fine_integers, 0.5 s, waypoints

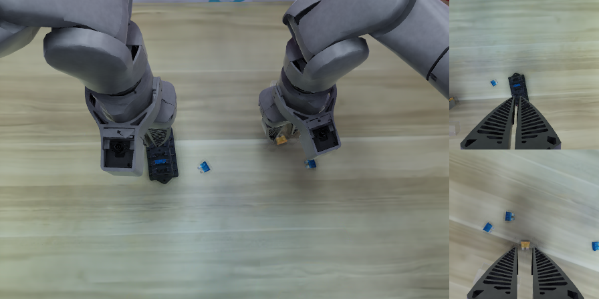R 249 -282 29, 0 0 -100, -16 99 0, 28. L 248 -57 122, 0 -1 -100, 23 97 -1, 7. Base. Camera 35 -121 786, 25 -7 -96, -19 -98 2
24864,-28238,2883,-2555,31270,-19,2824,24826,-5715,12163,3603,31201,-131,692,0,0,0

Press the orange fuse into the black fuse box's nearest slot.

25039,-28254,2066,-2061,31347,-6,3000,24840,-5702,12127,3611,31203,-115,642,-23,-23,-6
